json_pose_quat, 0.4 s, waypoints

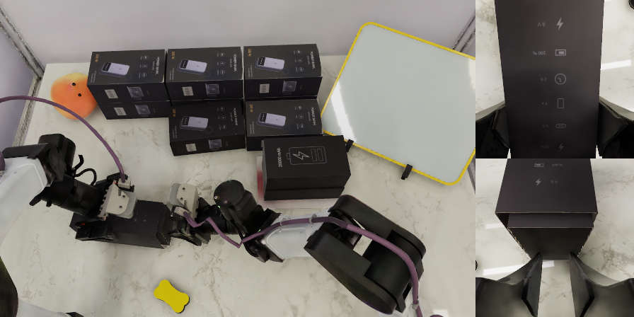R 244 145 46, 10 95 -30, 99 -10 0, 29. L 250 261 71, -6 -60 -79, -99 11 -1, 74. Camera -14 -11 850, 46 2 -89, 1 -100 -2
{"right": {"position": [0.244, 0.145, 0.046], "rotation": [0.397, -0.598, -0.540, -0.439], "gripper": 0.029}, "left": {"position": [0.250, 0.261, 0.071], "rotation": [0.237, 0.633, -0.705, 0.216], "gripper": 0.074}}

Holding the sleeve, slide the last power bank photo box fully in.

{"right": {"position": [0.242, 0.155, 0.046], "rotation": [0.401, -0.596, -0.540, -0.439], "gripper": 0.028}, "left": {"position": [0.249, 0.262, 0.071], "rotation": [0.238, 0.632, -0.706, 0.215], "gripper": 0.073}}
